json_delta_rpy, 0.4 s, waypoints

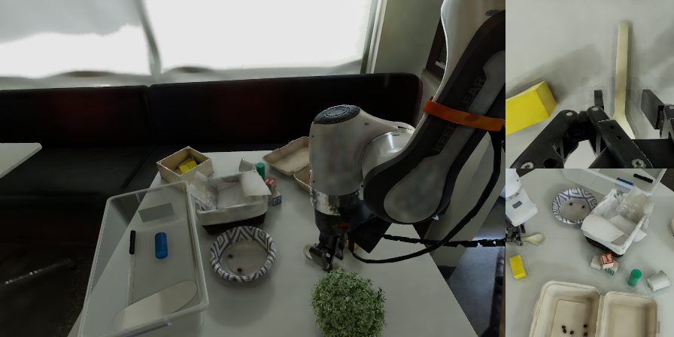R 414 102 22, -9 0 -100, 9 100 -1, 40. Camera 291 481 544, 54 -61 -57, -78 -63 -7

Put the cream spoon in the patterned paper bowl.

{"arm": {"position": {"x": -4.0, "y": 0.6, "z": -9.2}, "rotation": {"roll": 0.5, "pitch": -0.5, "yaw": -0.5}}}
